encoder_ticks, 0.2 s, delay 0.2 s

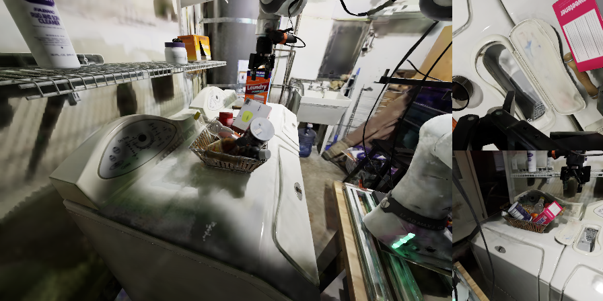R joints -2 14 -26 -83 5 97 -1, 579 -259 266, 0 -3 -100, 42 91 -2, 84. Camera 380 529 356, 35 -78 -52, -90 -43 5
2026,2209,1758,1100,2102,3155,2032,84

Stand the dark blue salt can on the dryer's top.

2141,2016,1829,871,2031,3185,2391,84
